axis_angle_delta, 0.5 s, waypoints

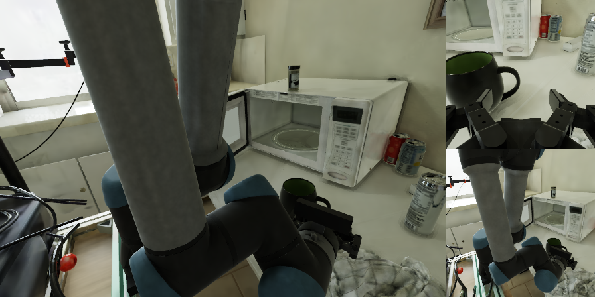R 380 -138 86, 82 47 -34, 48 -88 -5, 76. Camera 28 -392 469, 35 84 -42, 90 -42 -9

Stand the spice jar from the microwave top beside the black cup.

position: 0.8 0.2 0.1; rotation: 0.20 0.70 0.68 5.3; gripper: 7.6
